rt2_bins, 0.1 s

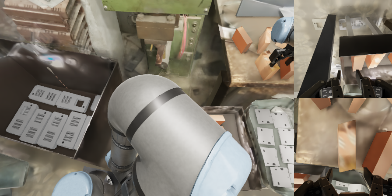R 659 -414 98, 0 0 -100, 26 -97 0, 70. L 106 -117 -27, 8 -61 -79, 99 10 2, 37. Camera 60 57 762, 45 14 -88, 18 -98 -7

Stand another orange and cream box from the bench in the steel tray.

0 128 128 128 128 128 128 50 127 127 126 128 128 128 147
